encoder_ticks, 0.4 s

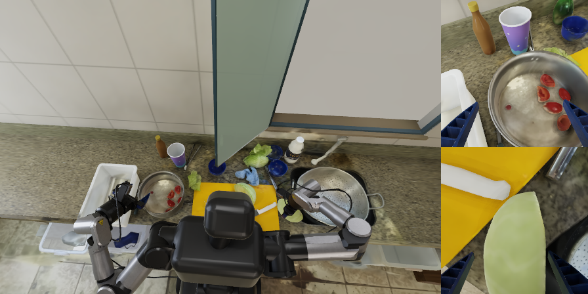R joints -19 -101 30 -124 93 -65 80, 256 -369 54, 3 3 -100, 73 -68 0, 89. L joints 34 38 72 -131 -74 -81 -55, 247 412 238, 77 -31 -56, -39 -92 -3, 102. Camera -148 -8 1296, 54 3 -84, 7 -100 1
1833,900,2394,633,3107,1309,2954,89,2430,2482,2871,560,1204,1127,1427,102

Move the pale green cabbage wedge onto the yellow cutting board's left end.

1836,914,2401,639,3121,1307,2956,90,2430,2482,2871,560,1204,1127,1427,102
